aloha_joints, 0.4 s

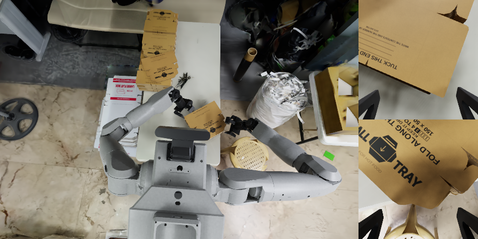R joints -39 -83 80 112 -31 -13 33, 387 -312 138, 14 52 -84, 97 -23 2, 87. L joints 35 30 -58 -92 -12 12 79, 464 -28 141, -28 -46 -84, -84 55 -2, 89. Camera -5 6 1470, 30 1 -95, 8 -100 1
[0.610, 0.521, -1.019, -1.605, -0.209, 0.203, 1.382, 0.99, -0.686, -1.442, 1.395, 1.947, -0.548, -0.223, 0.572, 0.97]

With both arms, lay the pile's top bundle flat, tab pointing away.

[0.574, 0.507, -1.042, -1.557, -0.229, 0.171, 1.329, 0.93, -0.658, -1.377, 1.418, 1.890, -0.528, -0.204, 0.547, 0.91]
